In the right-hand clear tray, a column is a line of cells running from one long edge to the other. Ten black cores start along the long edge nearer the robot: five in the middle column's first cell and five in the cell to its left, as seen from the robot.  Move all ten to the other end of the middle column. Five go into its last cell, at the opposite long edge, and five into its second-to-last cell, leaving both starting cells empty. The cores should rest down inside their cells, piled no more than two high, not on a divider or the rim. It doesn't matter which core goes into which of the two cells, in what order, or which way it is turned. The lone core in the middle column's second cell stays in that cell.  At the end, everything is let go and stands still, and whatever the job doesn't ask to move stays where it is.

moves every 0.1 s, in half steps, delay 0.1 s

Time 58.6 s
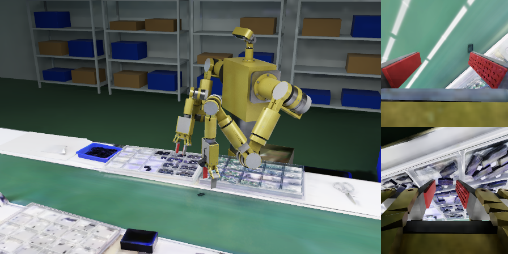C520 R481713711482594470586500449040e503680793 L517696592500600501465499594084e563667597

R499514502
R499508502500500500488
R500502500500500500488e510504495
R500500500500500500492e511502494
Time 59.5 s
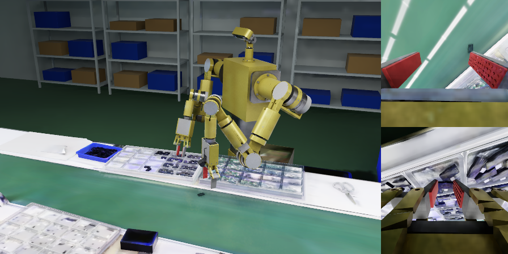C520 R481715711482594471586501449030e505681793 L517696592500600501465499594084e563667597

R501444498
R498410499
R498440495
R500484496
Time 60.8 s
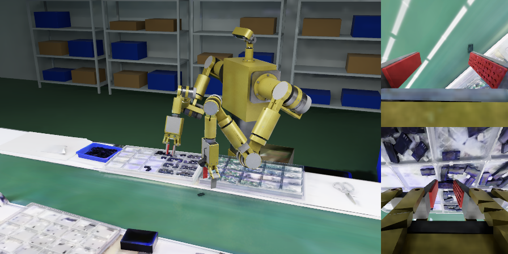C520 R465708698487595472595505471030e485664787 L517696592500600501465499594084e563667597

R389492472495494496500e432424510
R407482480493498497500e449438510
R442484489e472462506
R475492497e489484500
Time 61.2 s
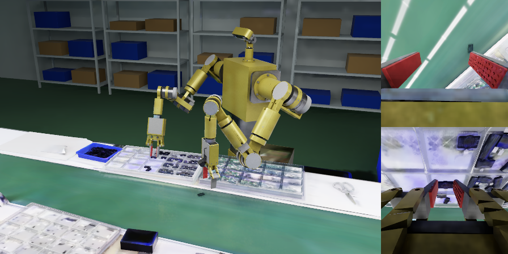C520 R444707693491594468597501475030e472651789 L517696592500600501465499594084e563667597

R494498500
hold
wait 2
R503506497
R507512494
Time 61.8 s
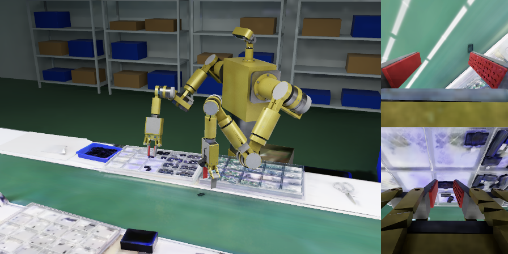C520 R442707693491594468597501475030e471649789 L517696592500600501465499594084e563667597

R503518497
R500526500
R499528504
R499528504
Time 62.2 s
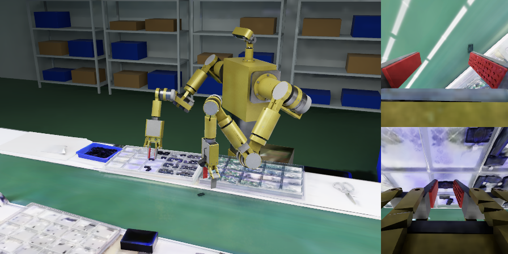C520 R443711692491594467597501475030e472651789 L517696592500600501465499594084e563667597

R499520502
R501510503
R500504500498500499509
R500502500498500499509
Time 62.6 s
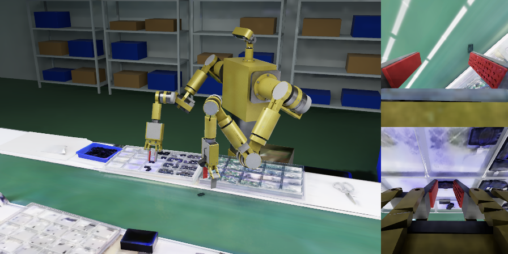C520 R443714692491594468597501475031e473652790 L517696592500600501465499594084e563667597

R502500501500500500507
hold
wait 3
R501490498
R503480497
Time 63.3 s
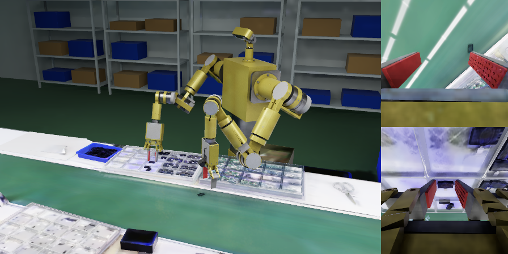C520 R443715692491594467597501475037e472652790 L517696592500600501465499594084e563667597

R501446498500500500490
R500414500500500500490
R499444497500500500492
R497486497
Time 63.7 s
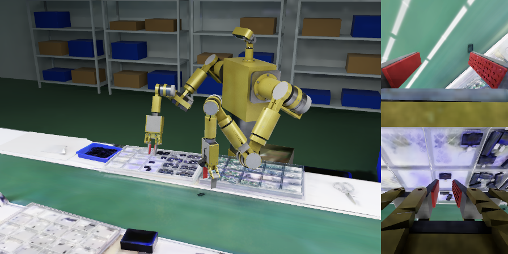C520 R443703692491594467597501475025e471648789 L517696592500600501465499594084e563667597

hold
hold
hold
R506504500e503510503
R519512505499498504500e511528511
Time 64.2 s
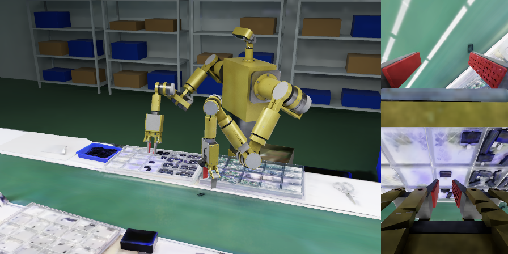C520 R443702692491594468597500475025e471648789 L517696592500600501465499594084e563667597

R535522514496494505500e523550519
R551528517494494504500e535566526
R564532524495496502500e546576530
R572526530490496503500e555580536
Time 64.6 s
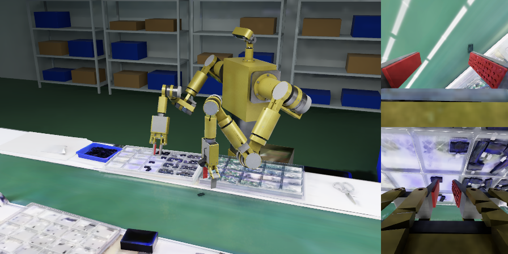C520 R451706694489593464598503478025e476658792 L517696592500600501465499594084e563667597

R573518534489500502500e561580543
R572512540489502500500e568574541
R564502539488504498500e564562539
R554500538489504496500e559552537
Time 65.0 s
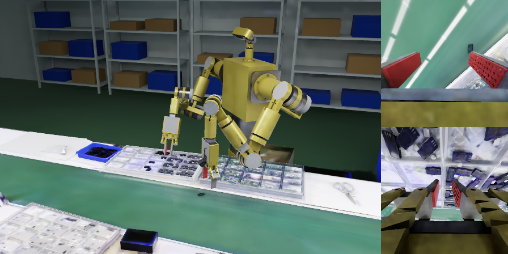C520 R466709702487589456597503478025e489674800 L517696592500600501465499594084e563667597

R540498530491504496500e547538529
R523496517494504498500e530520518
R510500508e510508506
hold
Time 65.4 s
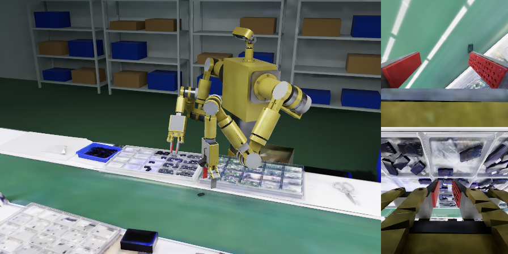C520 R472708708487587452597500475025e497681805 L517696592500600501465499594084e563667597

hold
hold
hold
R498512499500500500483
R498522499500500500483
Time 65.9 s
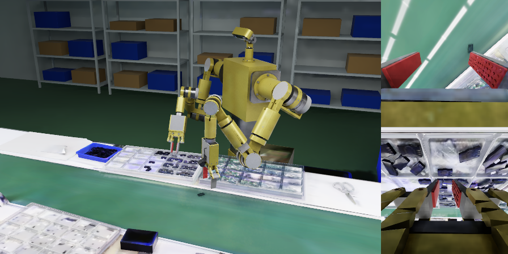C520 R473709708487587452597500475022e498681806 L517696592500600501465499594084e563667597

R500522500500500500490
R500514500500500500506e522510498
R500510500500500500505e524510492
R503510499
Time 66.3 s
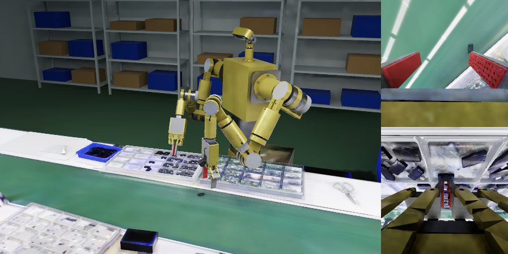C520 R472713708487587452597500475006e500683807 L517696592500600501465499594084e563667597

R500506500
hold
R502502505
R505502508
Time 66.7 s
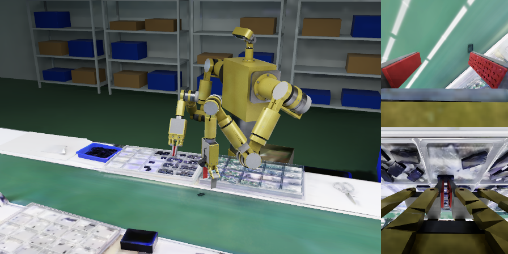C520 R472713708487587452597500474006e502684807 L517696592500600501465499594084e563667597

R507500509e518508498
R507500509e521508495
R509500505
R507500505
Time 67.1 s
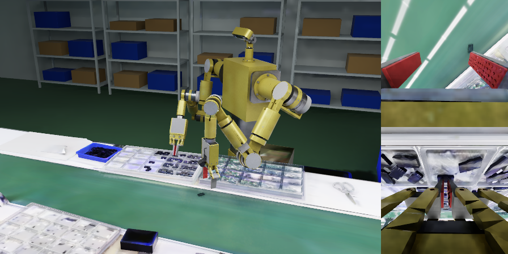C520 R474713709487587452597500474006e505685807 L517696592500600501465499594084e563667597

R504492501
R503482497
R500488500500500500536
R499496504500500500536
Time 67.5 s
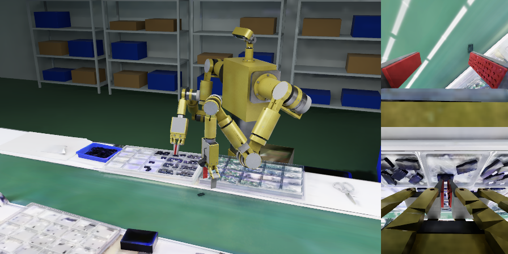C520 R474712710487587452597500474011e505685806 L517696592500600501465499594084e563667597

R499498504500500500526
R499498504500500500507
R500494500e507502492
R501488496e508500486
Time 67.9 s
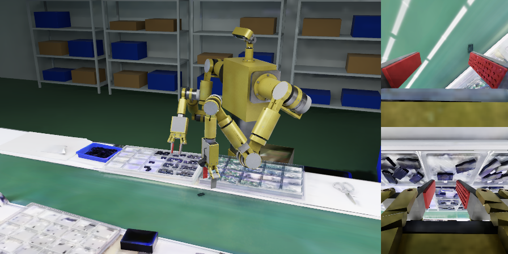C520 R474711711487587452597500475041e505685806 L517696592500600501465499594084e563667597

R503492497
hold
hold
hold
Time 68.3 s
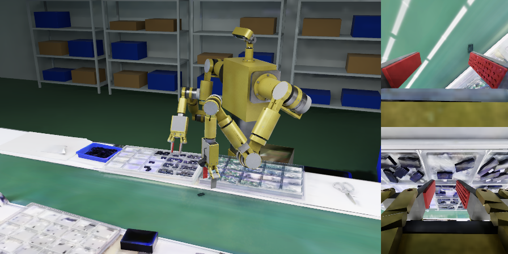C520 R475710711487587452597500474041e505685805 L517696592500600501465499594084e563667597

R497508501
R497516503
R497514501
R497514501
R500514500
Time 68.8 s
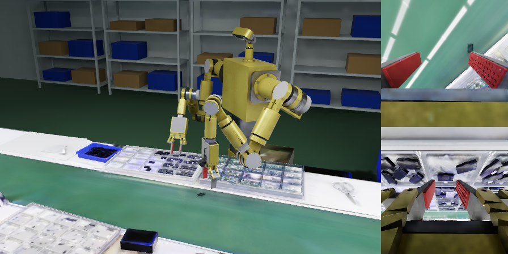C520 R474712711487587452597500475041e506685806 L517696592500600501465499594084e563667597

R499516502
R500510500500500500487
R500502500500500500487
R500500500500500500491
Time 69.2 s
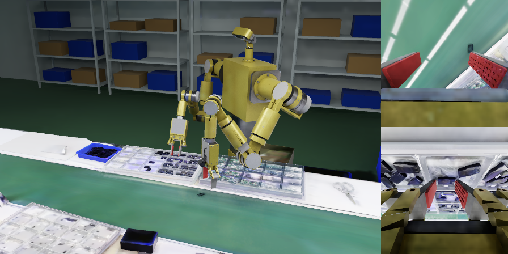C520 R474715711487587452597500474034e507686807 L517696592500600501465499594084e563667597

hold
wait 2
R503490499
R503480499
R501444498
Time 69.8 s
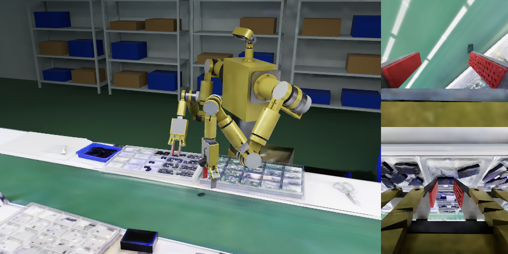C520 R474714711487587453597500474030e507685805 L517696592500600501465499594084e563667597

R501408498
R498438495
R501482492e527498468
R505498498e495500502
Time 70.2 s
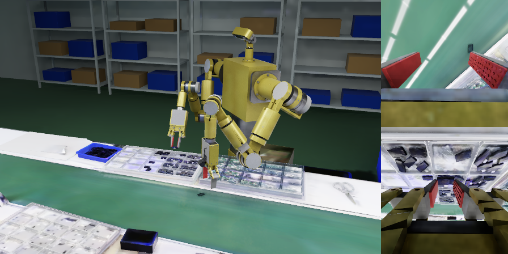C520 R474701710487587452597501475030e511683792 L517696592500600501465499594084e563667597

Re486498510
Re480498512
Re480498514
Re480498514
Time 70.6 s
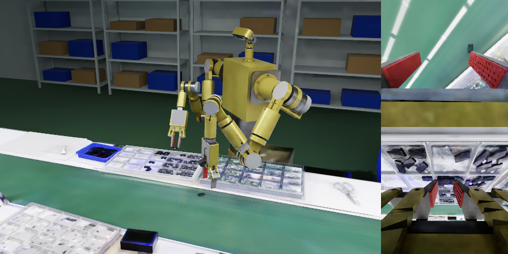C520 R474701711487587452597500474030e512683791 L517696592500600501465499594084e563667597

R496500488499498502500e511498487
R483502459498494506500e483490494
R471506431498492506500e436478505
R456516425502492505500e407464514
R442524428503494503500e396452516
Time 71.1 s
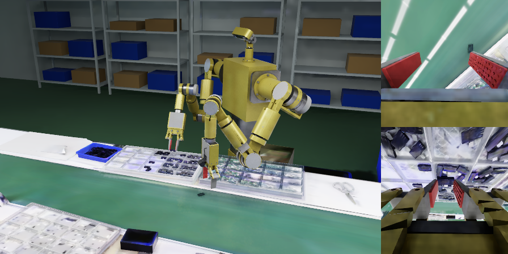C520 R470703700487586451598502479030e505679791 L517696592500600501465499594084e563667597

R429528445502500501500e396442520
R421528466501508496500e407440520
R429524484502510494500e430448516
R449510493503508499500e459464508
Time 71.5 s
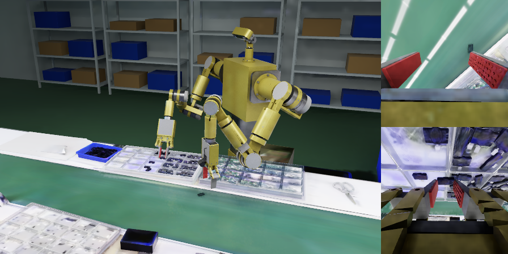C520 R456708689488587451597501477030e485669795 L517696592500600501465499594084e563667597

R479502498e484486502
hold
hold
hold
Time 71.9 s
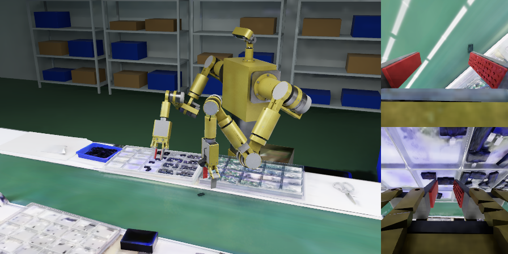C520 R451709688487587453597501474030e480665796 L517696592500600501465499594084e563667597

hold
R497506501
R497512503
R497510503
R499506502
R500506500
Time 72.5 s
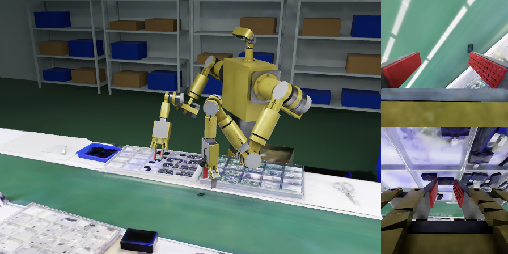C520 R451711688487587453597501474030e481665797 L517696592500600501465499594084e563667597

R500508500
R500504500500500500509
R500500500500500500509
R500500500500500500507
